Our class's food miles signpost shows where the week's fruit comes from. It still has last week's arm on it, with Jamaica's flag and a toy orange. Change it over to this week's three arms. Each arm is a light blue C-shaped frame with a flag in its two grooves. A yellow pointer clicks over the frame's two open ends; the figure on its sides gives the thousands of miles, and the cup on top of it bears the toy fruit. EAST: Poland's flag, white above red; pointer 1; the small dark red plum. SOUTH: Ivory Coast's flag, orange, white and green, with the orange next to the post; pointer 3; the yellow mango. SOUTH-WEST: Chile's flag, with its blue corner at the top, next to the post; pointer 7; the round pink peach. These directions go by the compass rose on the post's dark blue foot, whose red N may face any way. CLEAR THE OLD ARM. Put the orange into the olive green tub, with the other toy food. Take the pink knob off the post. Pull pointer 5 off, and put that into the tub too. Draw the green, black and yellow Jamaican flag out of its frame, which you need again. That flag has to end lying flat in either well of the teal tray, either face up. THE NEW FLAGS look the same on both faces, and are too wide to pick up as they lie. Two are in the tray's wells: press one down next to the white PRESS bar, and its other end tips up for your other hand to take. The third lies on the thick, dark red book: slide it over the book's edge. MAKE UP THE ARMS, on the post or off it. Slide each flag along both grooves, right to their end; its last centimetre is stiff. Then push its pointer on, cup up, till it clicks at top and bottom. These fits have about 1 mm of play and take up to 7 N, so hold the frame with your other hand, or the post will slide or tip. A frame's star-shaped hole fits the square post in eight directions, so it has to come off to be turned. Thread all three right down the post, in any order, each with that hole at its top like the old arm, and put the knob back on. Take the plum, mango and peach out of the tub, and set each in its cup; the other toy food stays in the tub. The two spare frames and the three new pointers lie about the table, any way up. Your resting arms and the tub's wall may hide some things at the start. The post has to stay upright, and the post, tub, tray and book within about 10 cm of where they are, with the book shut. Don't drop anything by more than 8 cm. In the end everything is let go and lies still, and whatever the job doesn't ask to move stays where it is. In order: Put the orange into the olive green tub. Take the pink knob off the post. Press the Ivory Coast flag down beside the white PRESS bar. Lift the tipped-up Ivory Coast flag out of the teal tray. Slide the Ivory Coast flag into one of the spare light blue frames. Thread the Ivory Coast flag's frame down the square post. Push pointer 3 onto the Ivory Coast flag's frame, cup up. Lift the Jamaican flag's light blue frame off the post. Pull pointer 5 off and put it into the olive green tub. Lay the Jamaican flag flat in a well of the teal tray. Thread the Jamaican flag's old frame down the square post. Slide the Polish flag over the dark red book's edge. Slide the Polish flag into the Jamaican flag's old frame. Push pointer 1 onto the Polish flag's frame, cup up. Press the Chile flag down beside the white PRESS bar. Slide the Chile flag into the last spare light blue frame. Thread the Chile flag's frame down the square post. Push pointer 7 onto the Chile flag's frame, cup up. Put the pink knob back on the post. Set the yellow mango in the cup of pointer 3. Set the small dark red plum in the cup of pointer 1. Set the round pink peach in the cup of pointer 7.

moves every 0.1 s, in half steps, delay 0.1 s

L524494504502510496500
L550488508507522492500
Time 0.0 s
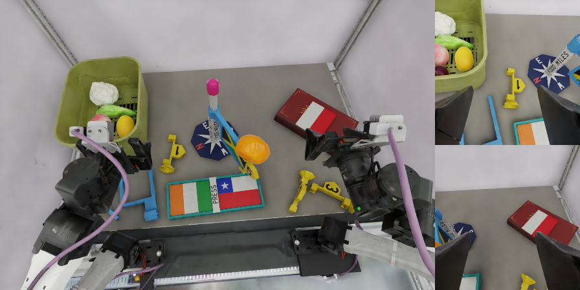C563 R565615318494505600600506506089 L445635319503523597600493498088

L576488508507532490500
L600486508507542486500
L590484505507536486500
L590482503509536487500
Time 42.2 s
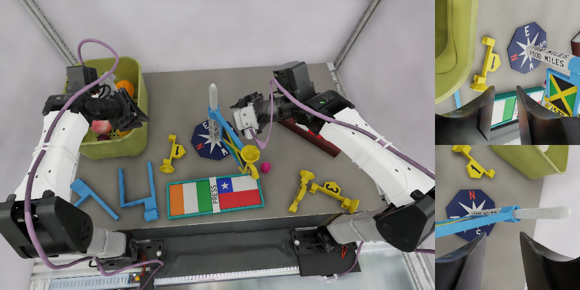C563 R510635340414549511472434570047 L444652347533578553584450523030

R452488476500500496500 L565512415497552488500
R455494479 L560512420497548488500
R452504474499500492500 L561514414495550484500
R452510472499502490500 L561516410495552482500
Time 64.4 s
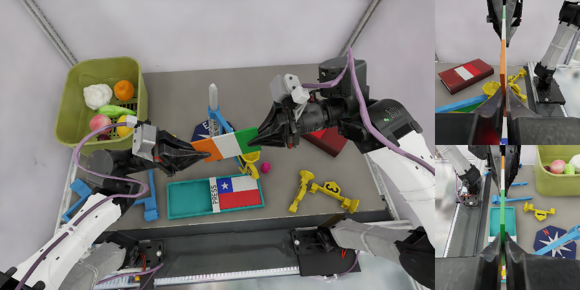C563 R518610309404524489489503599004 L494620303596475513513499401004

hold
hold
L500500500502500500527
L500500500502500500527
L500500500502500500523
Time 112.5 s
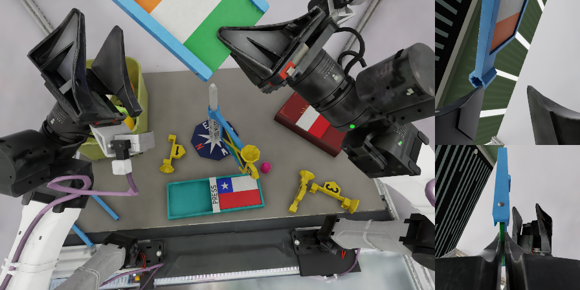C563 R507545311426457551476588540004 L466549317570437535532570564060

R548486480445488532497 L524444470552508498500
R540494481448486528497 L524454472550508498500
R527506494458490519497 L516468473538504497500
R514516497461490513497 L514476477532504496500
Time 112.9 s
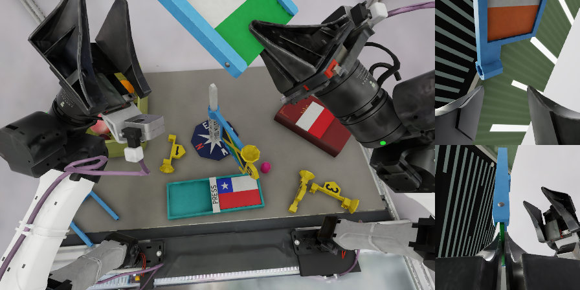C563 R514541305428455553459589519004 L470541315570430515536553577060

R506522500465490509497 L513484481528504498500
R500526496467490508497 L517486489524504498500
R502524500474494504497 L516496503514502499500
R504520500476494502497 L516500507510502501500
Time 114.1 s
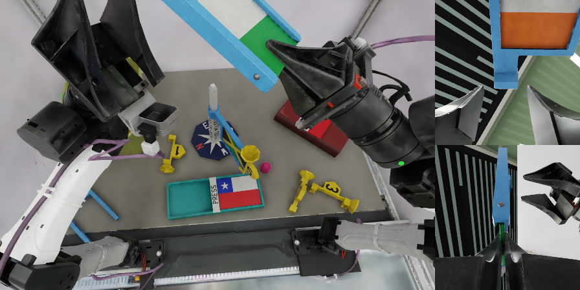C563 R516543299424461552451587493004 L475535309567427490543528585060

R499518512492504497497 L508510525492498503500
R499516512492506497497 L508510527490498503500
R499516512494506498497 L508510529490498503500
R499512510494504498497 L508510529490498503500
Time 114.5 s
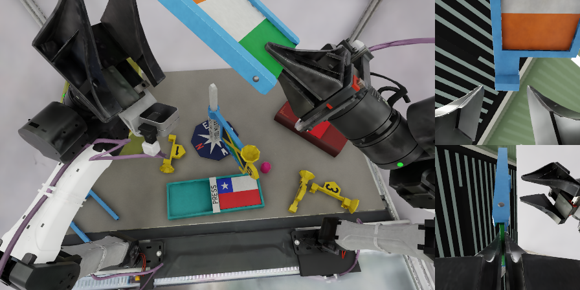C563 R516544299424462553451587492004 L475535308567427490544528586060

R499508508 L508508529490498503500
R500504506 L506508523492498503500
L503504514494498502500
L500502506
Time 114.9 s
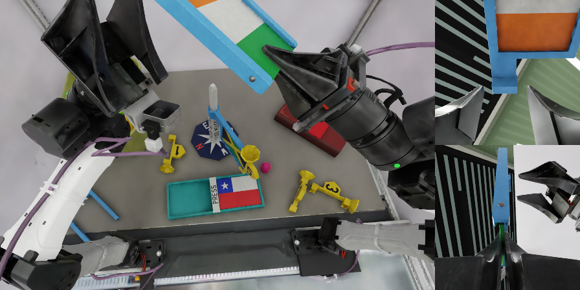C563 R515545300424464554452587490004 L476536311568427493543532585060

hold
hold
L496498498
L496498496
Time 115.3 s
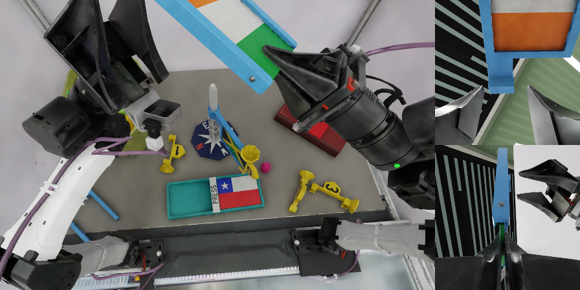C563 R515545300424464555452587490004 L476537312569428494542533585060

L496498498
L496498498
L496498498
L496498498
L496498498
L498498498
L498500496
L500494494
L505488492
L509482491502500496500
L511478491
L515470489
L517468493
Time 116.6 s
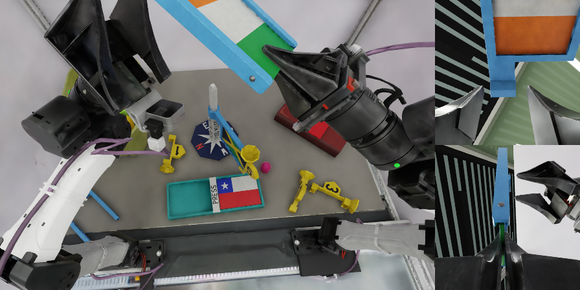C563 R515545300424464554452587490004 L477535311569428492542531585060

L522470502
L525474510
L529476516
L531478518494500502500
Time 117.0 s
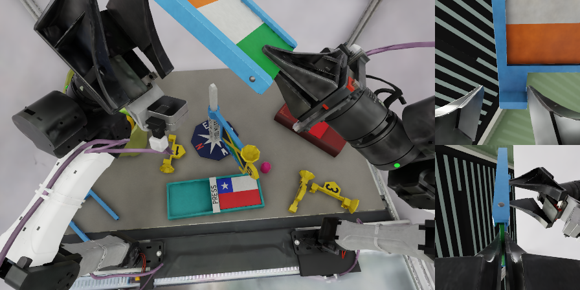C563 R515545300424464554452587490004 L480530308568427491543529585060

L525484516494500500500
L517490515
L511498515
L509498513
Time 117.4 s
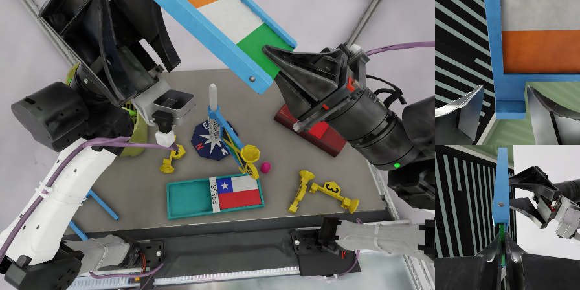C563 R515545300424464554452587490004 L482528309568427492543531585060

L507498511
L505496508
L506498506
L504498502
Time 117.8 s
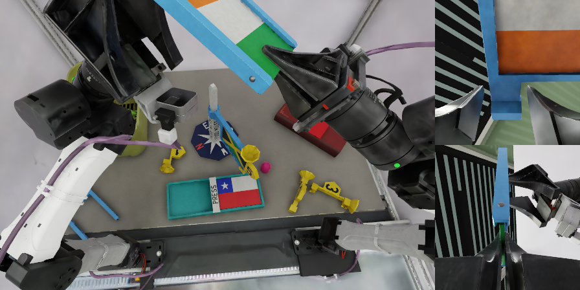C563 R515545300424464554452587490004 L482528311568427493543531585060

hold
hold
hold
hold
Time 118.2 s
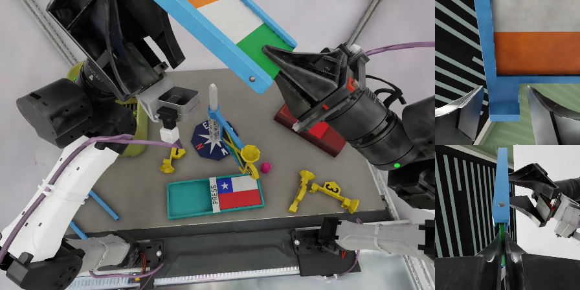C563 R515545300424464554452587490004 L483528311568427493543531585060

hold
L500500500500500502460
L500500500500500502460
L500500500500500502460
L500500500500500502463
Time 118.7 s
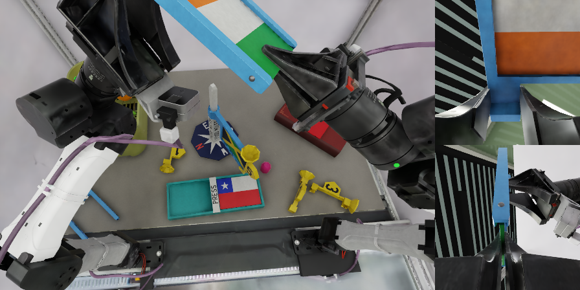C563 R515545300424464554452587490004 L483528311567427493543532585038

L500500500500500502463
L500500500500500500463
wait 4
R500498498502500500527
R500498498502500500527
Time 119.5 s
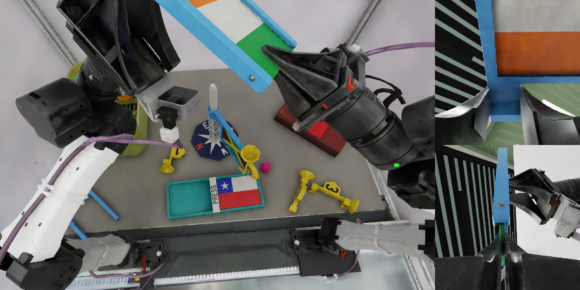C563 R515545300424464554451587490007 L483528311568427493543532584038

R500500498502500500523
R496506500 L498500496
R496510500 L498500496
R494510502 L498500496
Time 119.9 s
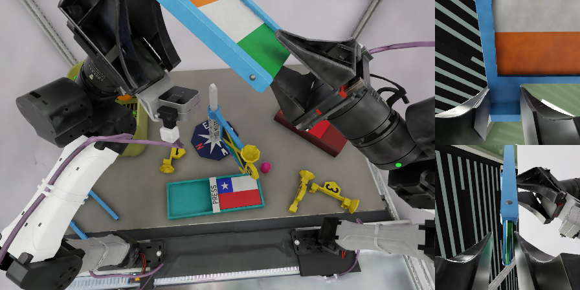C563 R516544300425462554450586491030 L483528311568427494543532584038

R494510502
R504518496498502494500
R515526493499506492500
R529542482501506488500
R538558475501508482500
R541574489504516474500
R539584509509524467500
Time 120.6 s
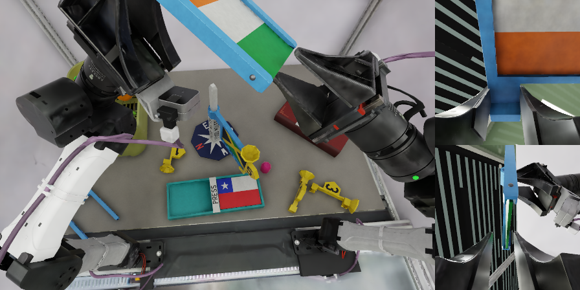C563 R524547295424462554452587494030 L483528311568427494543532584038

R525596538509532457500
R518602552510536453500
R503614564506538446500
R497624566504536444500
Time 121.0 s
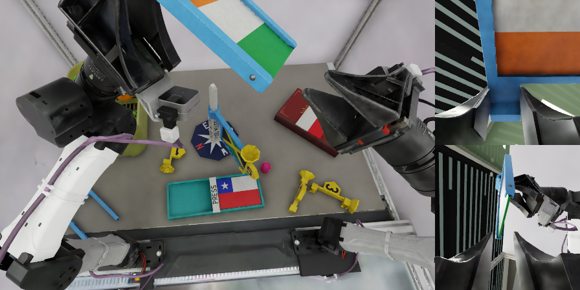C563 R531556298428469562465593507030 L483528311568427494543532584038

R498596548501526458500
R502592548501524460500
R506592549501524458500
R507582545499522464500
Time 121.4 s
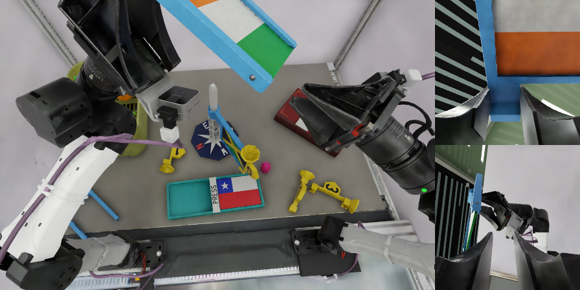C563 R532565303431479570481598512030 L483528311568427494543532584038

R507590545499520460500
R509594545497520458500
R511588543497520462500
R513594541495518460500
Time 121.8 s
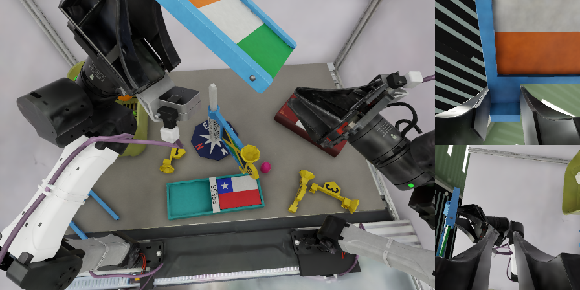C563 R535576310438490578501599513030 L483528311568427494543532584038

R517598541495518458500
R517590541495518462500
R519594540495518460500
R521598538493516459500
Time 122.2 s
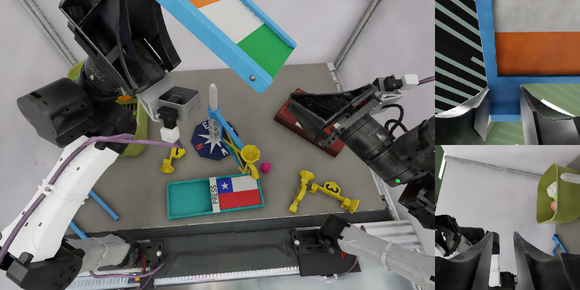C563 R537584315443499582515598512030 L483528311568427494543532584038

R523592538493516461500
R531596538491516459500
R531596534489516457500
R530592532489514461500
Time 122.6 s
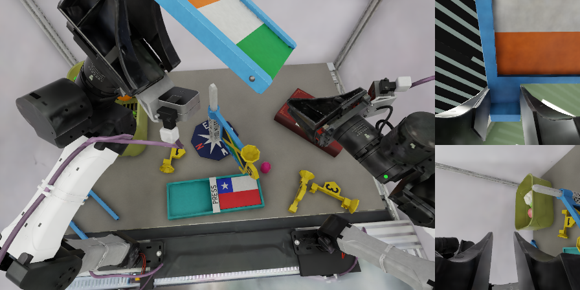C563 R541595321452510587534594508030 L483528311568427493543532584038

R532598530487512459500
R538604533485514459500
R536600531485514461500
R538602527483512461500
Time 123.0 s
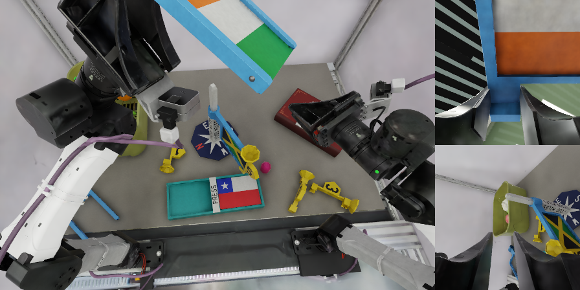C563 R545604324459520589547588502030 L483528311568427493543532584038

R542604527481512458500
R544600525481512460500
R545604521479510460500
R547608518477508460500
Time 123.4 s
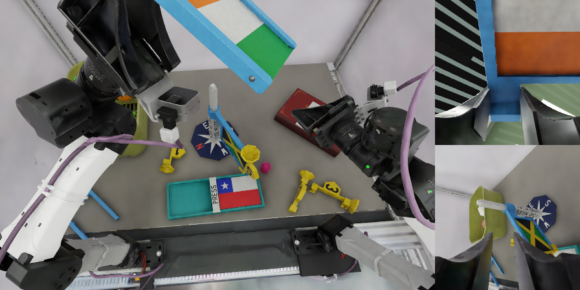C563 R552616328470532590562578493030 L483528311568427493543532584038

R547602516477508462500
R549604512475508462500
R552604508473508464500
R552602506472508466500
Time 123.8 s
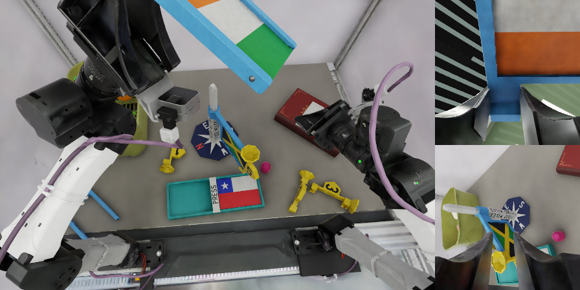C563 R558627331480544588572567483030 L483528311568427493543532584038

R556602500470508466500
R558602496469506466500
R557598492470506468500
R561600489468506468500
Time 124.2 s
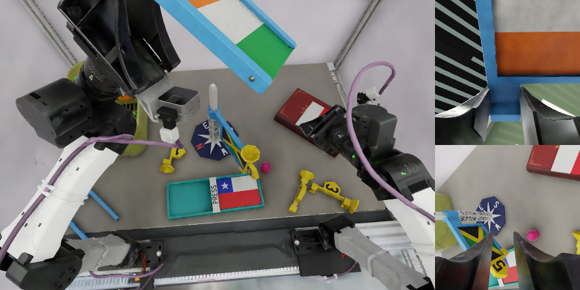C563 R565638333491556582580554472030 L483528311568427493543532584038

R561600483466506467500
R562594481466506469500
R564594473464504469500
R567594469464504471500
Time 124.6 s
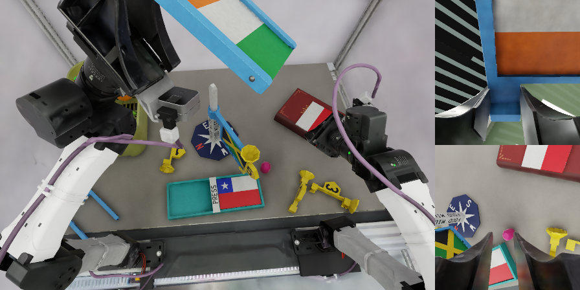C563 R572650332500567574585539464030 L483528311568427493543532584038

R567592465464504473500
R565588459462504475500
R564588455460502475500
R560586452460502477500
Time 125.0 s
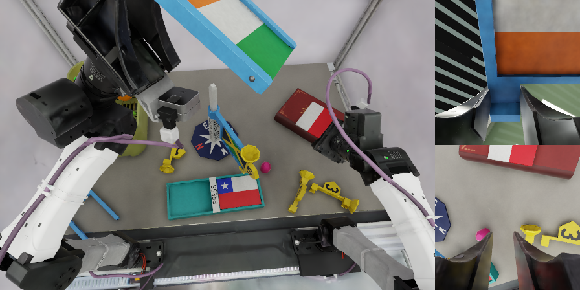C563 R581660330510576564587525457030 L483528311568427493543532584038

R560588444457502479500
R561584438457502481500
R559580436457502483500
R555580430455502485500
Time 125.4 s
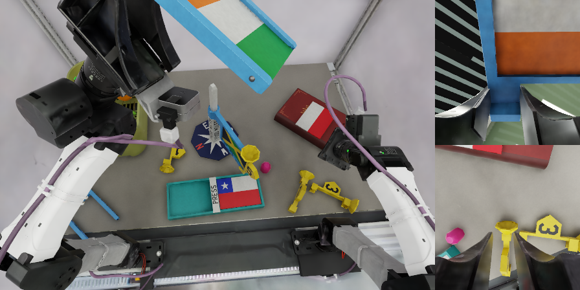C563 R588670325516584552587512453030 L483528311568427493543532584038

R550578428457502489500
R543572429459502491500
R533556438466502493500
R522548444468500496500
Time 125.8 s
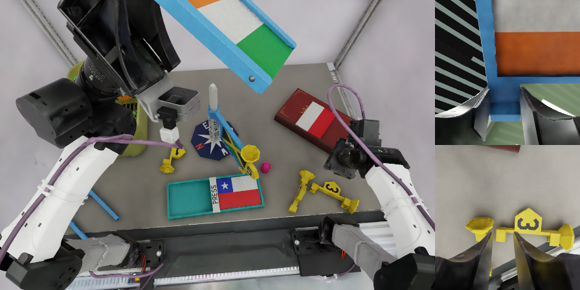C563 R595679319521590538587501450030 L483528311568427493543532584038

R518542447472500496500
R516542447472502498500
R514540447474502498500
R512534451476502498500
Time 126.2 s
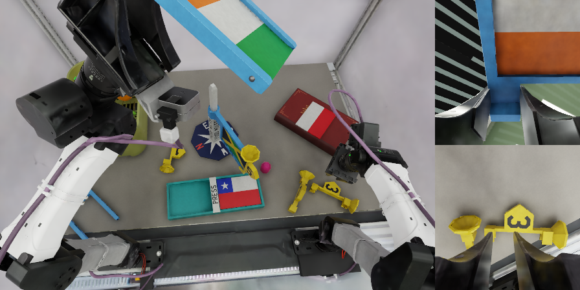C563 R598684315522593530587496450030 L483528311568427493543532584038

R507528456478502498500
R507526458480502498500
R507526458478504498500
R507528454478504498500
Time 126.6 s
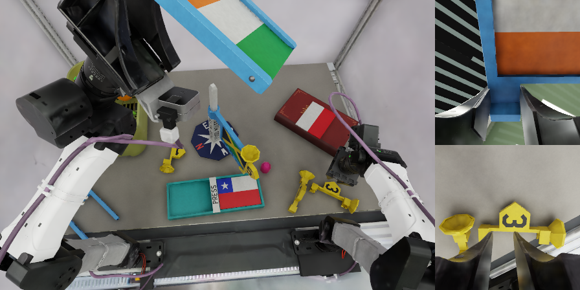C563 R599685314522594528587495450030 L483528311568427493543532584038

R507528454478504500500
R505524456480504498500
R505520462482504499500
R503516466484502499500
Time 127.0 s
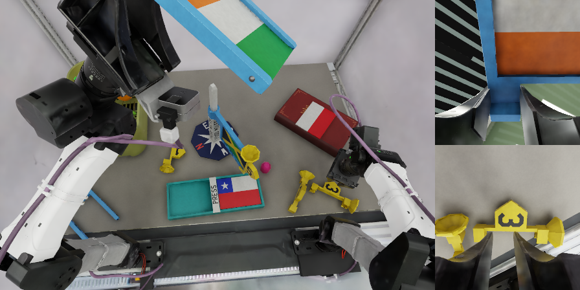C563 R600687312522594524586493449030 L483528311568427493543532584038

R503516466484502499500
R503516466484502499500
R503516466484502499500
R502514470486502499500
R504508478490502497500
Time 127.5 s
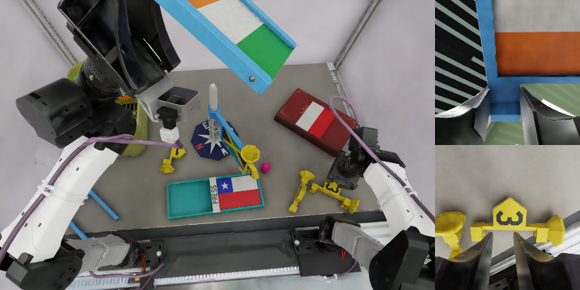C563 R599689310521596520586492449030 L483528311568427493543532584038

R503502486494502498500
R504500494
hold
hold
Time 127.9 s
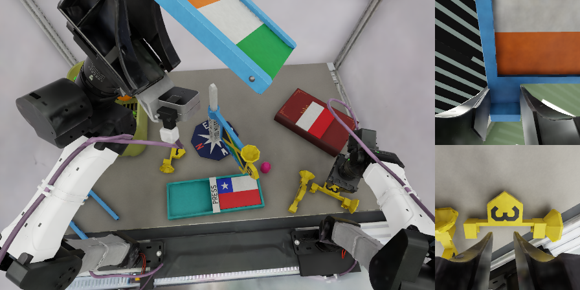C563 R600689308522596517586489449030 L483528311568427493543532584038

hold
hold
hold
R500500502502500500540
R500498502502500500540
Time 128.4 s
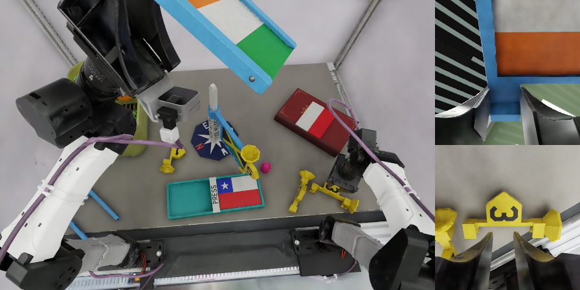C563 R600689308522596517585489449041 L483528311568427493543532584038

R500498502502500500528
hold
hold
hold
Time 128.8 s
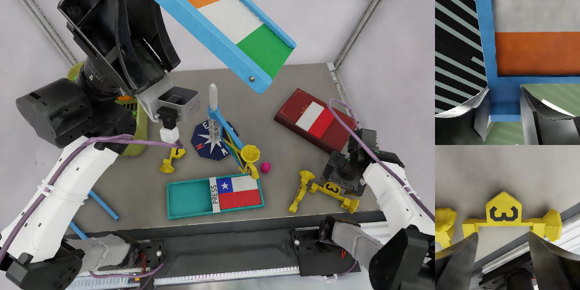C563 R600689308522596517585489449069 L483528311568427493543532584038

hold
R504514506
R507528509
R507528509
R507530513
R507528517
R507528517
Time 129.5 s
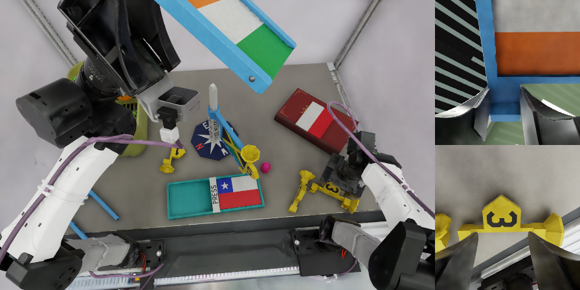C563 R601693308523596516585489448069 L483528311568427493543532584038

R505522514
R505518514
R505518514
R503522512
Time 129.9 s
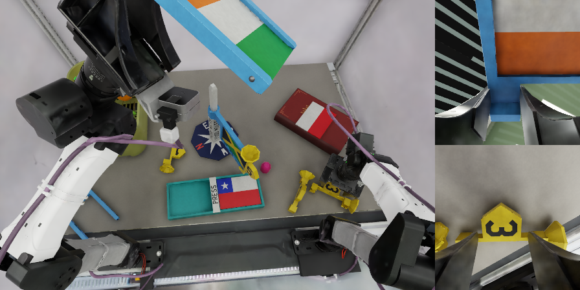C563 R602696309523596517585488448069 L483528311568427493543532584038

R503522510
R501522512
R501516512
R499510510
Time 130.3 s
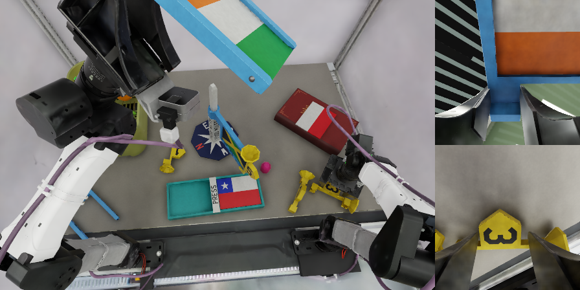C563 R603699309523596516585488448069 L483528311568427493543532584038

R497506510
R497504508
R496504506
R496504506
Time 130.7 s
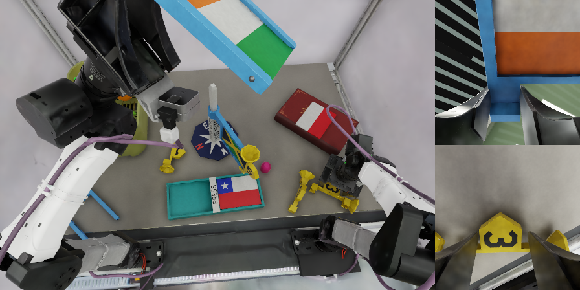C563 R603699310524596517585488448069 L483528311568427493543532584038

R496504504
R496504502
hold
hold
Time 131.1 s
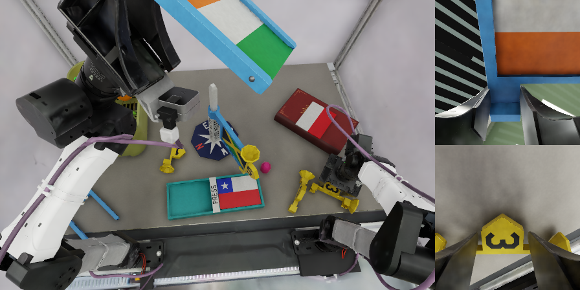C563 R603700310522596518585489449069 L483528311568427493543532584038

hold
hold
R500500500500500498460
R500500500500500498460
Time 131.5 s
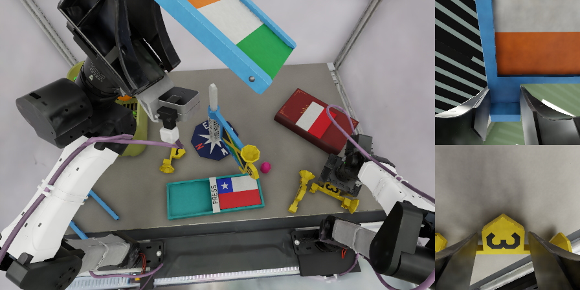C563 R603700310522596518585490449058 L483528311568427493543532584038

R500500500500500498460
R502500498500502498460
R502500498500502498460
R502500498500502498460
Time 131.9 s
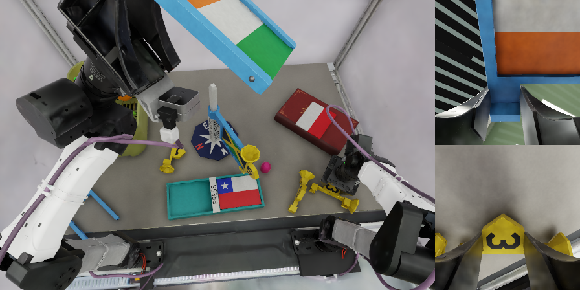C563 R603700310522596518585490449054 L483528311568427493543532584038

R497486486494502502490
R494474471488502503490
R494446479492502503490 L504502502496506504490
R496420498500504502490 L506504504492510505490
R502400526514506501490 L515510509483520509490
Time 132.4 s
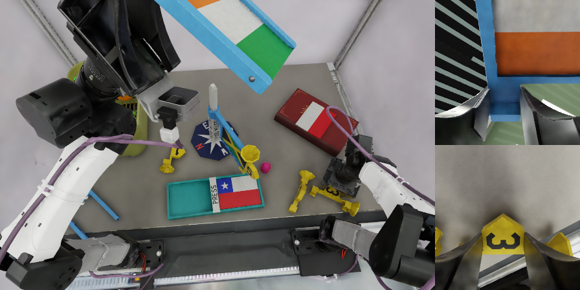C563 R602696308521597514585489449054 L483528311568427493543533584038

R503398538524510504490 L523518512475530512490
R497414534525514508490 L533524517469538516490
R493428534525514512490 L541532521462542519490
R489438533525516514490 L546538526458544521490
